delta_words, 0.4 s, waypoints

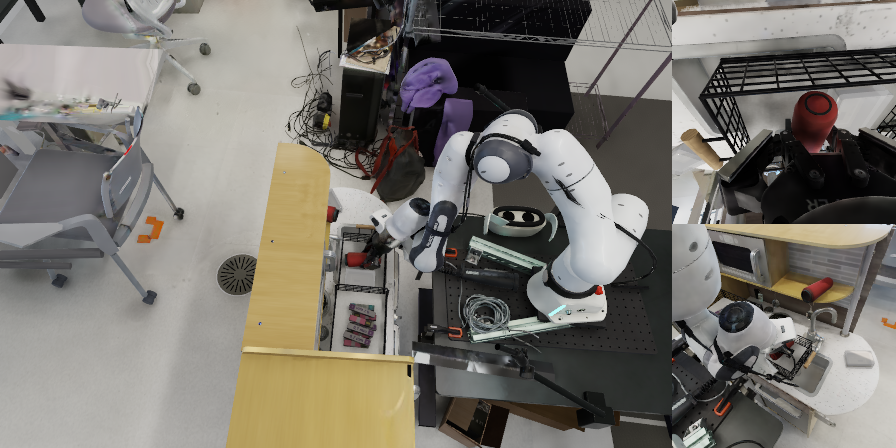R 95 1393 689, -43 90 -6, -9 -11 -99, 46. Camera 1469, 0 86 51, 100 0 0

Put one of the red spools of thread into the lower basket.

R left 8 down 5 near 49 tipaway 0 close 40
